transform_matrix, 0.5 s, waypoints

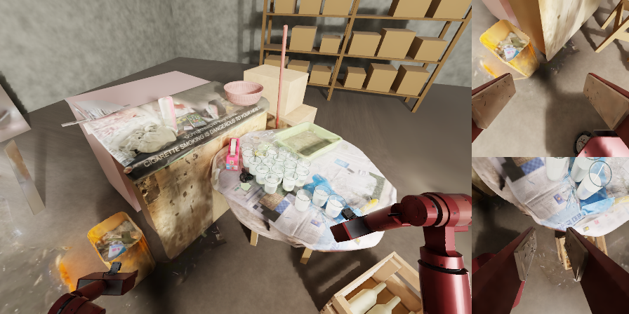R 580 -340 193, 42 2 -91, 26 -96 10, 29. L 545 401 -39, 59 0 -80, -1 -100 -1, 74. Base. Camera 220 -2 762, 79 0 -62, 0 -100 1
right matrix: 0.869 0.263 0.419 0.580 0.282 -0.959 0.017 -0.340 0.406 0.103 -0.908 0.193; gripper: 0.029
left matrix: 0.805 -0.006 0.594 0.545 -0.011 -1.000 0.005 0.401 0.594 -0.011 -0.805 -0.039; gripper: 0.074
base: 0.000 0.000 0.000

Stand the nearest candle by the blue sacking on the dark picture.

right matrix: 0.869 0.263 0.420 0.580 0.282 -0.959 0.017 -0.340 0.407 0.103 -0.908 0.193
left matrix: 0.805 -0.005 0.594 0.546 -0.010 -1.000 0.005 0.401 0.594 -0.010 -0.805 -0.039; gripper: 0.073
base: 0.023 -0.007 0.029
